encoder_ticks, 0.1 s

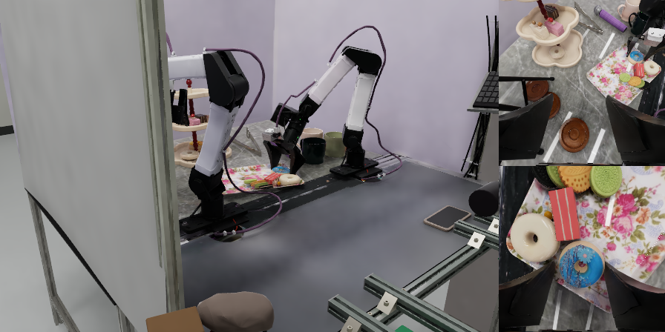R joints 43 82 30 -12 -38 -46, 132 -71 27, -16 68 -72, 98 18 -5, 81. L joints 26 72 65 -76 70 83, 250 270 247, 45 -83 -34, -88 -47 0, 85. Camera -881 879 583, 73 -58 -36, -62 -78 0
2535,2987,2386,1908,1619,1521,81,2341,2871,2784,1181,2843,2992,85

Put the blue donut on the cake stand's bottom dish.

2534,2987,2391,1920,1622,1519,68,2341,2871,2784,1181,2843,2992,86
